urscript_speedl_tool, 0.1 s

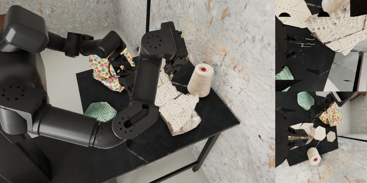R 149 651 680, 4 90 43, 98 -12 17, 9. L 11 871 675, 43 83 -36, -64 0 -77, 21. Camera 924, 0 76 65, 100 0 0

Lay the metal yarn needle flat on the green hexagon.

speedl(in_tool([0.000, 0.000, 0.000, 0.00, 0.00, 0.00]), a=5) # right
rq_move(255) # right
speedl(in_tool([-0.006, -0.006, -0.005, 0.00, 0.00, 0.00]), a=5) # left
rq_move(208) # left
